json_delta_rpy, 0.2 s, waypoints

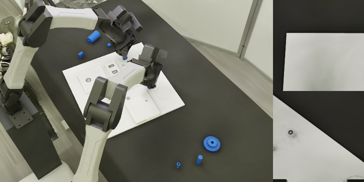R 482 -10 26, 53 26 -81, 44 -90 1, 17. L 492 181 45, 50 -11 -86, -22 -98 0, 27. Camera -62 -598 1098, 37 45 -81, 78 -63 0

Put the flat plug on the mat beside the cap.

{"right": {"position": {"x": -6.4, "y": -24.2, "z": 49.2}, "rotation": {"roll": 1.3, "pitch": -2.8, "yaw": -2.9}, "grip": 0.00}, "left": {"position": {"x": 4.0, "y": -2.2, "z": -9.1}, "rotation": {"roll": 0.0, "pitch": 0.1, "yaw": 0.1}, "grip": 0.38}}
